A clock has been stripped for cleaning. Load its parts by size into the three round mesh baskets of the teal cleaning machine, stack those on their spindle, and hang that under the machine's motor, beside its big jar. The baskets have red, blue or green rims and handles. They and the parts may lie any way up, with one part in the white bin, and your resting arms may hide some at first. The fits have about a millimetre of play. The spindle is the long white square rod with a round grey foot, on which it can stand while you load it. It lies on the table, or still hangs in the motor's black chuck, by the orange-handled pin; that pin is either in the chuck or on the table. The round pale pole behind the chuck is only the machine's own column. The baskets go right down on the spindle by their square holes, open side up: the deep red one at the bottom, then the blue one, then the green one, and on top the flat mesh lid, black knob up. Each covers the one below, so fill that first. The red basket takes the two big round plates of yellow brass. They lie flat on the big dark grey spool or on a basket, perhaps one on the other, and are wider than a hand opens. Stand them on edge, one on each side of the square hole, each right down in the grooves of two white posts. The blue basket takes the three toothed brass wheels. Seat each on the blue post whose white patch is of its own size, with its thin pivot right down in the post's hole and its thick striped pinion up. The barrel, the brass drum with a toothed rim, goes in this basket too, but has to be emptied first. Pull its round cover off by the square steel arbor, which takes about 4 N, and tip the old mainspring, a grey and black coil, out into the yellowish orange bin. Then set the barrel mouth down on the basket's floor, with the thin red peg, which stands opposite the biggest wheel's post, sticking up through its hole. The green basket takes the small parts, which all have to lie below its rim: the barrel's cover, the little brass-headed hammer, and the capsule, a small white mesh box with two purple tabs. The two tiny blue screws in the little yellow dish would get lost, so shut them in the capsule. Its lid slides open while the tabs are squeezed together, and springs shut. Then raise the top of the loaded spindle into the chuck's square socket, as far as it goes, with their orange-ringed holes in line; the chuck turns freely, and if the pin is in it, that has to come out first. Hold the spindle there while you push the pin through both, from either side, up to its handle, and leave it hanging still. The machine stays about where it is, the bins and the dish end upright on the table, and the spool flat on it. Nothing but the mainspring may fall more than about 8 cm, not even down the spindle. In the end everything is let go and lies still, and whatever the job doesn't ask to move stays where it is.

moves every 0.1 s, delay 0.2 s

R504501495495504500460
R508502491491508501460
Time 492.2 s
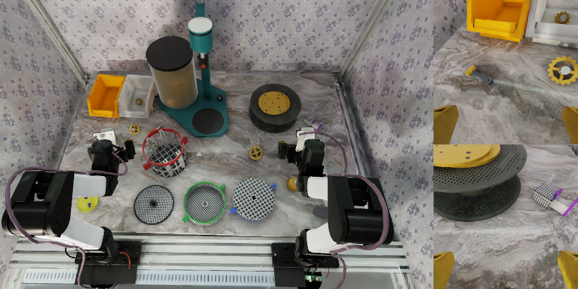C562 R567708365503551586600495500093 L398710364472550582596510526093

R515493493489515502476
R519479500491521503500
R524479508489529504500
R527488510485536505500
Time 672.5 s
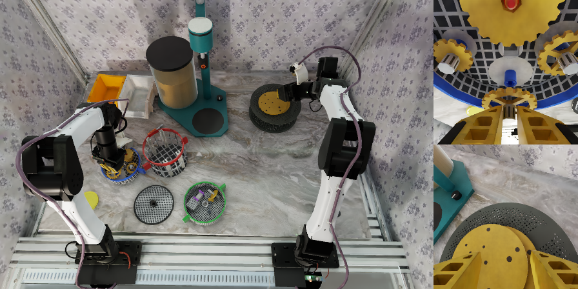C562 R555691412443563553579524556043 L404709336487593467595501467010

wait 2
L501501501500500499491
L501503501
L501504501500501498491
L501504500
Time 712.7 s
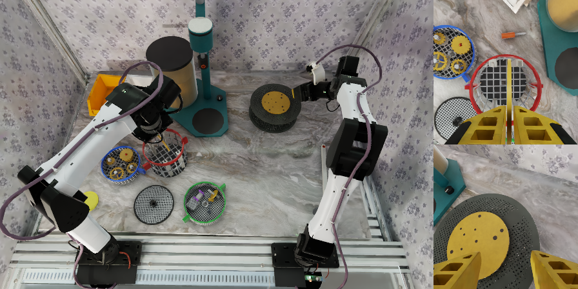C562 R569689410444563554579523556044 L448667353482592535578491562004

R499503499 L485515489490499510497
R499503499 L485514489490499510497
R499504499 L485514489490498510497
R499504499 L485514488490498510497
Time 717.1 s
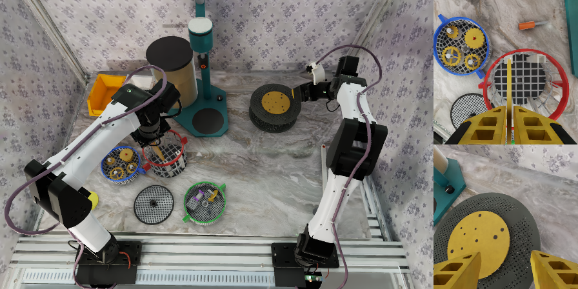C562 R569689410444563553579523556044 L444675350478595524578503562004

L499498499
L499498500
L498498500
L499498500
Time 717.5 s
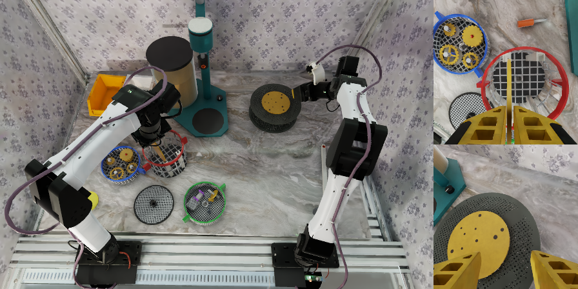C562 R569689410444563553579524556044 L444675350479595523578502562004

L499498500
L499498500
L499498500
L499498500
L499498500
L499498500
L499498500
L499498500
L499498500
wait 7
L496492497502499503497
L493486494502498506497
L495484495502499505497
L498483496502500504497
L501492498502500502497
L502499499502501500497
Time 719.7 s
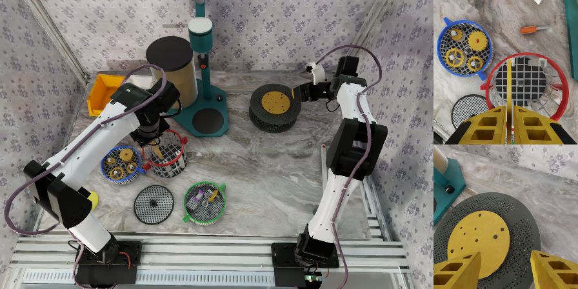C562 R569689410444563553579524556044 L443671350475593526577503564004

L502504498500501500497
L501506497
L502506498
L502505499
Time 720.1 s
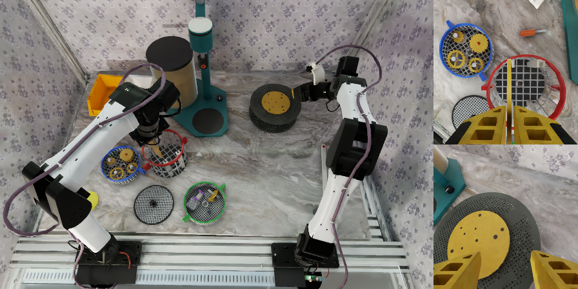C562 R569689410444563553579524556044 L442671349474593526576503564004

L503503500
L503503500
L503503500
L503503500
L503503500
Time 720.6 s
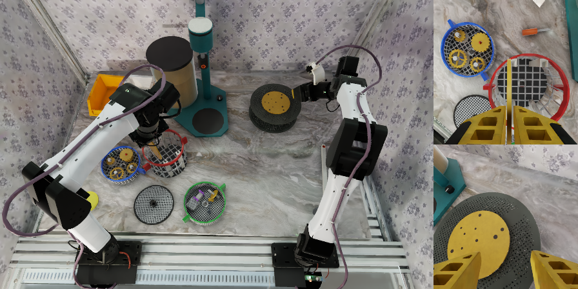C562 R569689410444563553579524556044 L442671349474593526576504564004

L503502500
L502501500
hold
hold
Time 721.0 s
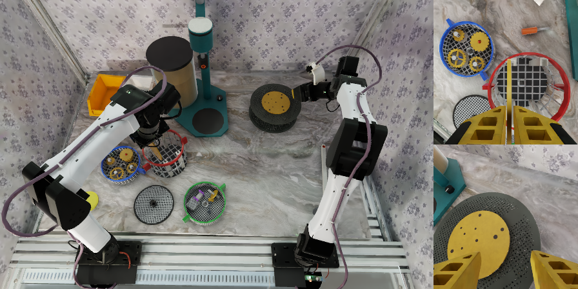C562 R569689410444563553579524556044 L443672349474593526577503564004

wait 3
L502502501
L503503501500502499497
L503505501
L502505500
L502503500
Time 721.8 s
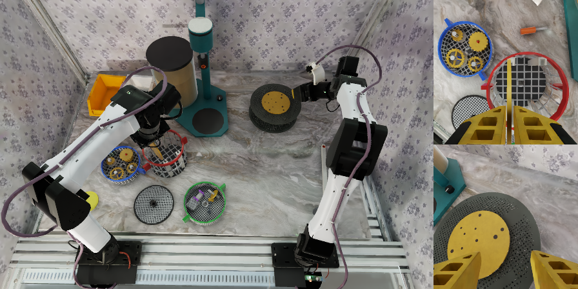C562 R569689410444563553579524556044 L443673349475593526577503564004

L502501500
L502500500
hold
hold
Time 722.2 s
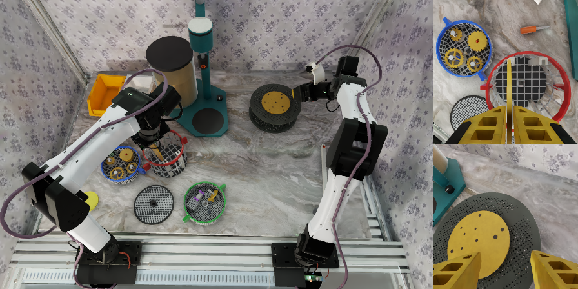C562 R569689410444563553579524556044 L443673349475593527577502564004

hold
L501501501
L501502501
L501504501499499499497
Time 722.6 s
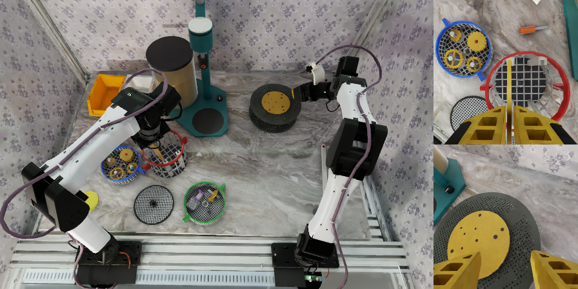C562 R569689410444563553579524556044 L443673349475593527578502563004

L500506500
L500506500
L500506499
L500504499
